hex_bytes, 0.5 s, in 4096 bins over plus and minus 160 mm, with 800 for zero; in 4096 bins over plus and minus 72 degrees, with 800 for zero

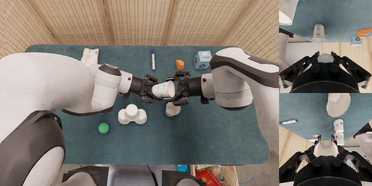R 129 630 257, -80 58 13, -16 0 -99, 85. L 110 676 259, 93 33 -15, 15 1 99, 45. Camera 835, 2 93 36, 100 -2 0

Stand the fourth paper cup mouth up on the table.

7FD8028008008008003457FB7FD80180080080078C
